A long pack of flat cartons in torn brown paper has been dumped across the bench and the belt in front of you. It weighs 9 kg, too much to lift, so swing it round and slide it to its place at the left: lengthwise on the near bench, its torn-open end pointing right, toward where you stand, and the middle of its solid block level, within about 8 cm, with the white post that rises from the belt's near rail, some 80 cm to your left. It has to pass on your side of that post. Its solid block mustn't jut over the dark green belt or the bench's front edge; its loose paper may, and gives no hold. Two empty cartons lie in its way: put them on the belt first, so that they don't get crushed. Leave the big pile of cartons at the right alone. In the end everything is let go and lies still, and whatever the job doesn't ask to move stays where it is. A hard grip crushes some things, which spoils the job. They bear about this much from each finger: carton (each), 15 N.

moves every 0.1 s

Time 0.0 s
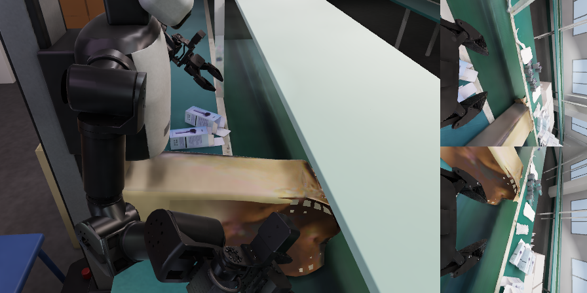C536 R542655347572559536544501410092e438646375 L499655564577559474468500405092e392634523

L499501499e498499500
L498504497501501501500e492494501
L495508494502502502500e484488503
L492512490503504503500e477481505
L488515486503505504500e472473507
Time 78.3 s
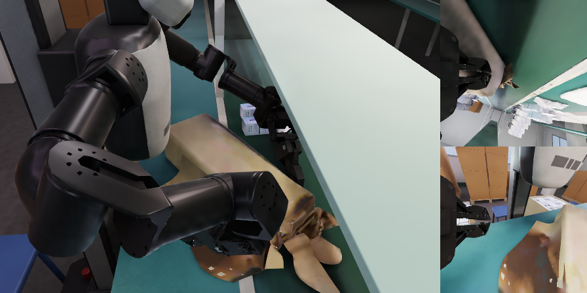C536 R470661380438563546564575483003e453574318 L559689443518557420535420451003e485621536

L461500473497510503500
L455501468497512503500e497506495
L458501470497511502500
L459502472497511502500
L461502474497511503500
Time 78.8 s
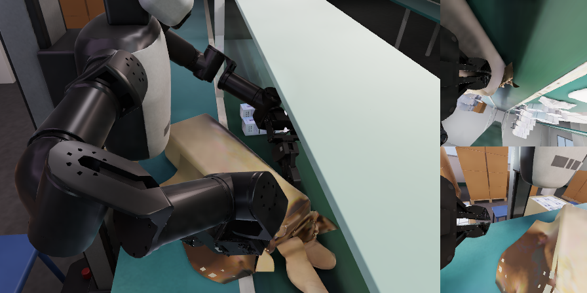C536 R470661380438563546564575483003e453574318 L555688439515556419532419450003e485621536

L462502476497510503500
L461502476497510503500
L460502476498511503500
L460502476498511503500
L459502475498511503500
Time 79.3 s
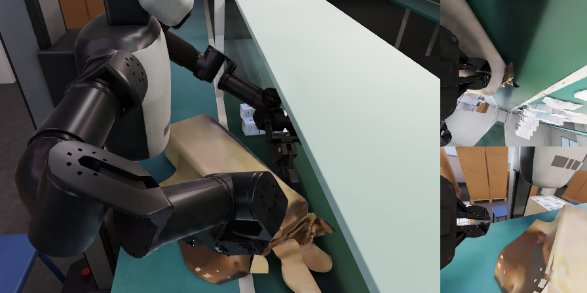C536 R470661380438563546564575483003e453574318 L552688438512556418531419450003e485621535

L458502475497511503500
L457503475497511503500
L456503475497511503500
L454502474497512503500
L451501473497513503500
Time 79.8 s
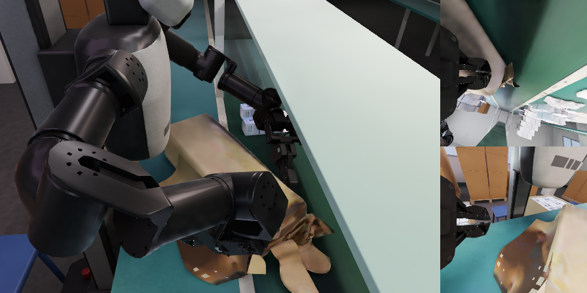C536 R470661380438563546564575483003e453574318 L551688437512556418530419449003e485621535

L449501473497513503500
L448501472497513504500
L446502472497514504500e496507496
L449502473497513504500
L453503476497512503500
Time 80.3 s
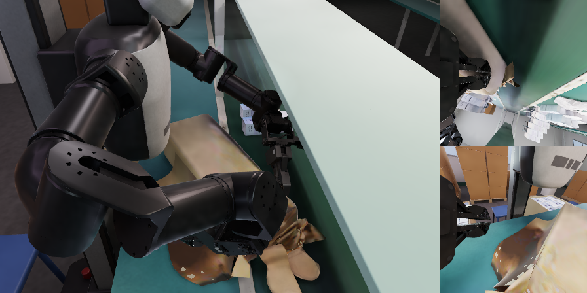C536 R470661380438563546564575483003e453574318 L545688433505555417527419448003e485622534

L459503480498510503500
L459502481498510503500
L457502480498510503500
L456502479497511503500
L458503480497510503500
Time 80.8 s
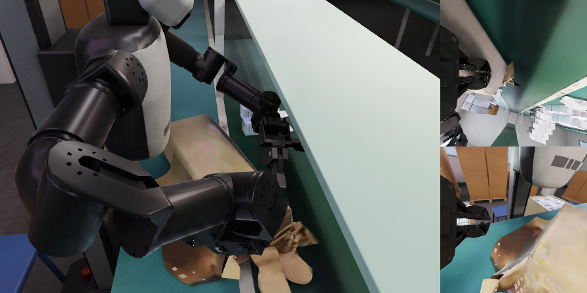C536 R470661380438563546564575483003e453574318 L541687431502554416525418448003e485622534

L460503482498510503500
L459503481498510503500
L457503480498511503500
L455502480498511504500
L450503477497512504500e498506494
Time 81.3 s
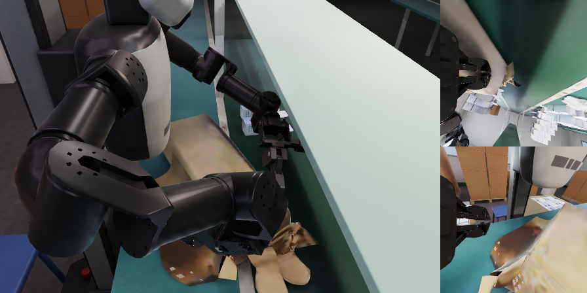C536 R470661380438563546564575483003e453574318 L539687430501554416524418448003e485622534

L452503477498512503500
L452503479498512503500
L455502481498511503500
L457502482498510503500
L457501483498510504500
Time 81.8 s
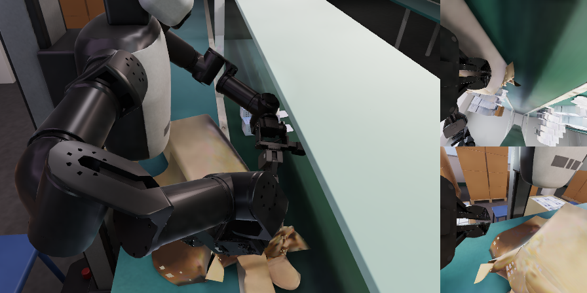C536 R470661380438563546564575483003e453574318 L534687427497554416521418447003e485623534

L457501484498510504500
L452502482497512504500e497506494
L454502481497511503500
L455502481498511504500
L457502483498510504500
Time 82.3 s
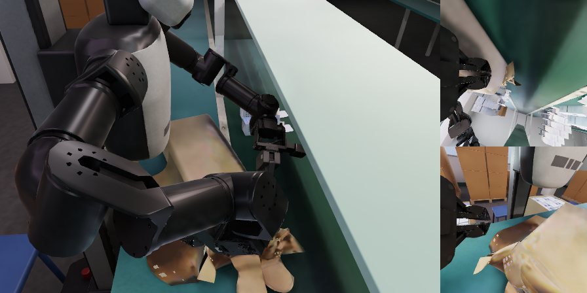C536 R470661380438563546564575483003e453574318 L531687426494553415519417447003e484623533

L451503481498512504500e497506494
L453503481498511503500
L452502482498511503500
L453501483498511504500
L457501485498510504500
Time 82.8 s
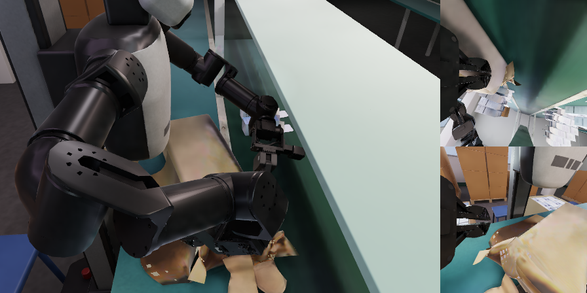C536 R470661380438563546564575483003e453574318 L527687424491552415518417447003e484624533

L451503482498511504500e497506493
L457503483498510503500
L452503481498511504500e497507493
L455503481498510504500
L441504475497513505500e495509492
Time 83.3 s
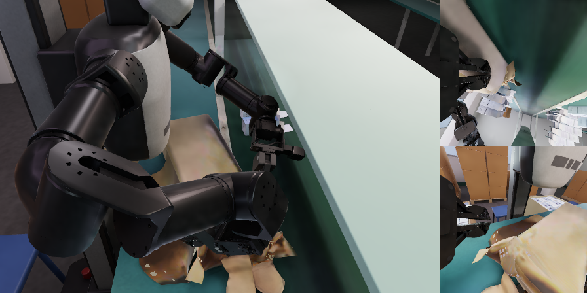C536 R470661380438563546564575483003e453574318 L527687424490553416517417446003e485623533

L452504481498510504500
L438505475497513505500e495509492
L500500500500500500500
L500500500500500500500
hold
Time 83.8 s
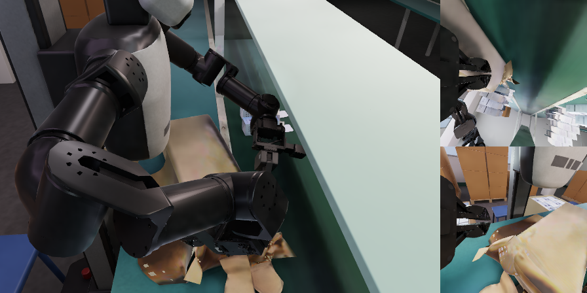C536 R470661380438563546564575483003e453574318 L529686425491553415516417447003e485623533

L507500504
L502500502
L502500501
hold
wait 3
L498501500
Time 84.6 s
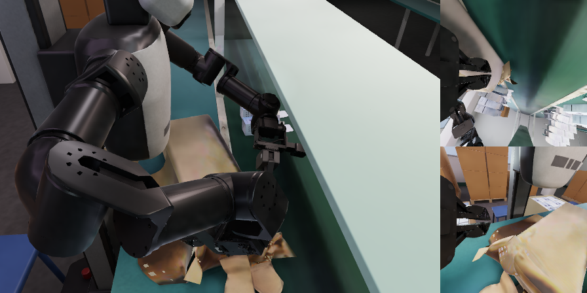C536 R470661380438563546564575483003e453574318 L530686425492553415517417447003e485623533

L495502498500501501500
L492504496
L491505494
L490506493500501501500
L489506493500502502500
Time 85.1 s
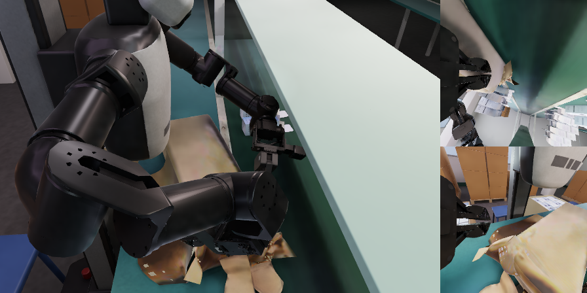C536 R470661380438563546564575483003e453574318 L528687423491553415517417447003e485624532

L490506494
L490506494
L490506494500501502500
L489505493
L488505494499502502500
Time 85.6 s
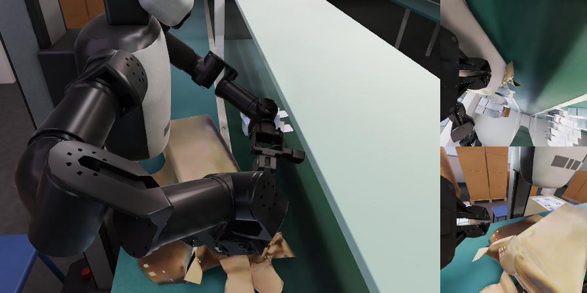C536 R470661380438563546564575483003e453574318 L526688422490552415518417447003e484624531

L486505494499503502500
L483505493500504502500
L481504492500504501500
L479504491500505501500
L476503490499505502500
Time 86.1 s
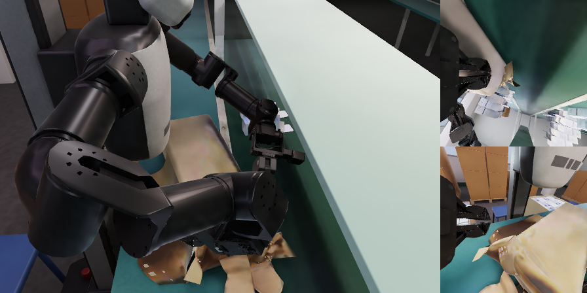C536 R470661380438563546564575483003e453574318 L526689421490552415518417447003e484625530

L474503490499506502500
L472503489499506502500
L470503488499507502500
L468503488499507503500
L465502487499508503500
L463502486499509503500
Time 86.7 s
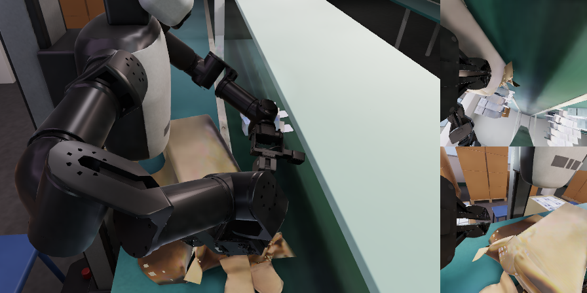C536 R470661380438563546564575483003e453574318 L526689421490553415518417447003e484625530

L461502486498509503500
L459501486498510503500
L457501485498510503500
L455501485498511503500
L450501483498512503500e496506495
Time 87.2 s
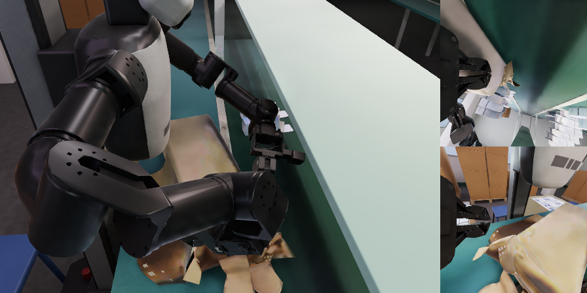C536 R470661380438563546564575483003e453574318 L526689421490552415517417447003e485625530

L452501483498511503500
L441502479498513504500e495508494
L449503481498511504500
L454503484498511504500
L448504481498512504500e496507492
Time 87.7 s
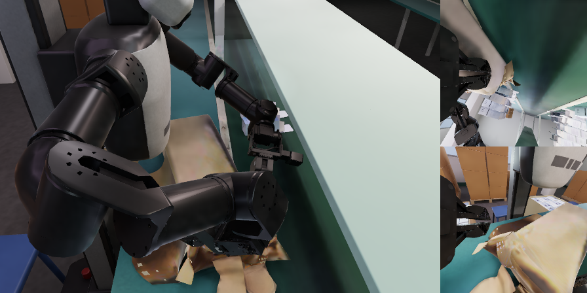C536 R470661380438563546564575483003e453574318 L522688419487552416515417446003e485625530

L452504483498511503500
L453503484498510504500
L442504479498512504500e495509492
L449504482498511503500
L438506477498514504500e495509491
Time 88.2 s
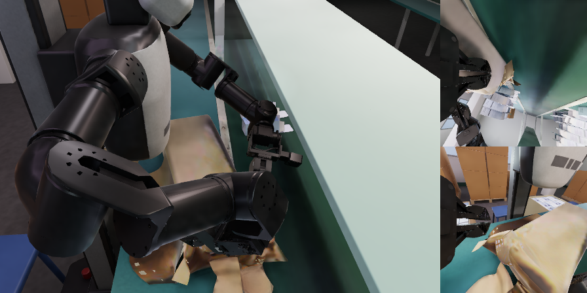C536 R470661380438563546564575483003e453574318 L520688418485552416513417446003e484625529

L446505481499512504500
L452503486499511504500
L442506482499513505500e495507492
L450505483499511504500
L452503487498510504500
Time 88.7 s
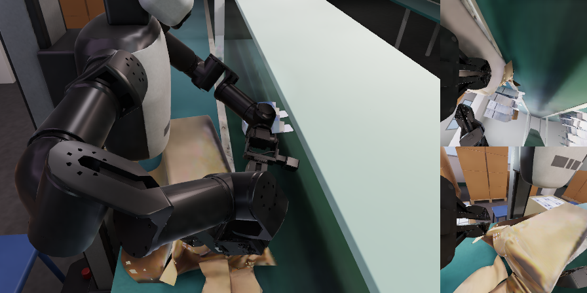C536 R470661380438563546564575483003e453574318 L516689416482552417512417446003e484626528

L455502489498510503500e495506497
L452503488499510503500
L454503489499510504500
L456502490499510504500
L457503491499510503500
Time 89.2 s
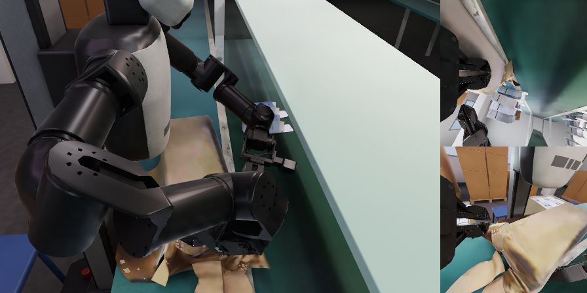C536 R470661380438563546564575483003e453574318 L512689414479552417510417446003e484626528

L456502492499510503500
L455502492499510504500
L455503492499510504500
L456503492499510503500
L455503492499510503500
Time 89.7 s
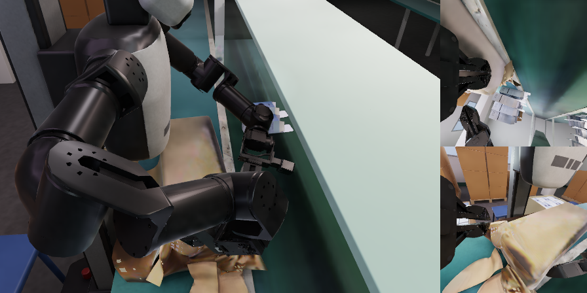C536 R470661380438563546564575483003e453574318 L509688413477552418509417445003e484627527

L454503492499510504500
L454503492499510504500
L455503493499510504500
L448504491499511504500e496505496
L454503492499510503500
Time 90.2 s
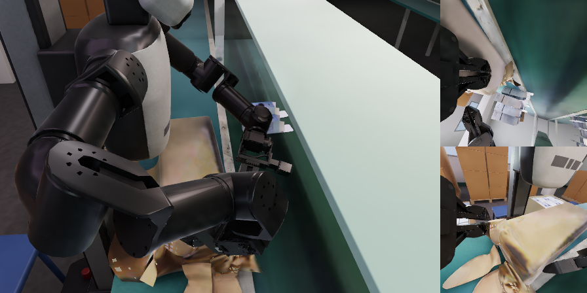C536 R470661380438563546564575483003e453574318 L507688412475552418508417445003e484627527

L456503493499510503500e497504497
L454503493499509504500
L456503494499509504500
L461503496499509503500
L455504494499510504500e495505497
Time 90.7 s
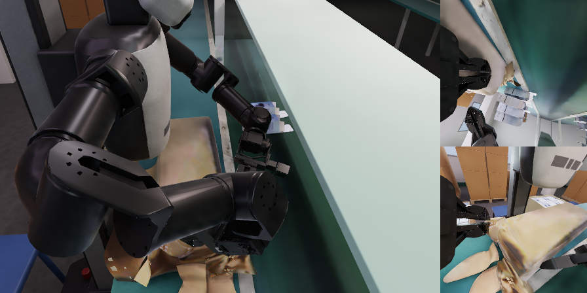C536 R470661380438563546564575483003e453574318 L504688412473551418506416445003e484627527

L460503495500508503500
L459503495500508503500
L459503495499508504500
L459503495499509504500
L460503495499509504500
